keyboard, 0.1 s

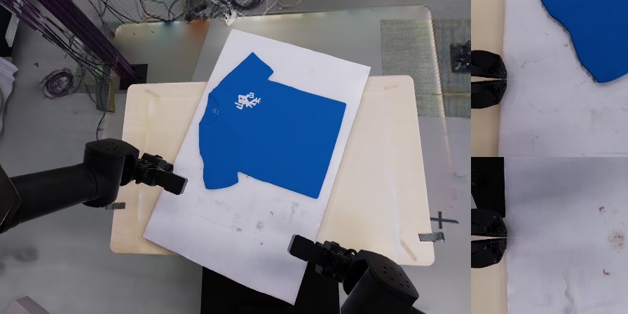R 132 860 -109, -17 98 4, 39 3 92, 0. L -322 859 134, 5 99 10, -39 11 -91, 0. Camera 881, -12 97 20, 99 12 0

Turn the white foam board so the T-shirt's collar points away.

R> a11 s9 e3 j1 L> d1 w11 i1 e2
